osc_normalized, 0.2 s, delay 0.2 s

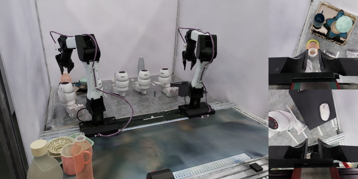R 220 -378 214, 37 -16 -91, -42 -91 -1, 39. L 405 446 210, 65 23 -73, 33 -94 0, 38. Camera -951 423 584, 88 -30 -37, -32 -95 0

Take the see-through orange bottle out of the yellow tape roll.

[0.000, 0.000, 0.000, 0.000, 0.000, 0.000, 0.07, -0.001, 0.000, -0.002, 0.000, 0.000, 0.000, 0.24]
